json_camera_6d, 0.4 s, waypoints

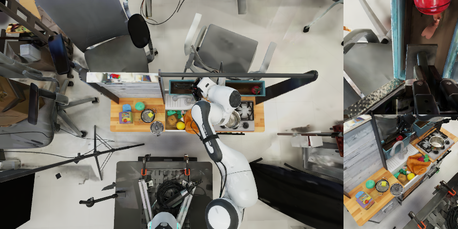R 119 -157 969, -41 -28 87, -2 95 30, 11. Camera 1308, 0 -10 -99
{"arm": {"position": [0.119, -0.157, 0.969], "rotation": [0.911, -0.107, 0.397, -0.019, 0.953, 0.301], "gripper": 0.011}}

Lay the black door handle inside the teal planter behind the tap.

{"arm": {"position": [0.114, -0.163, 0.985], "rotation": [0.913, -0.097, 0.397, -0.001, 0.971, 0.239], "gripper": 0.000}}
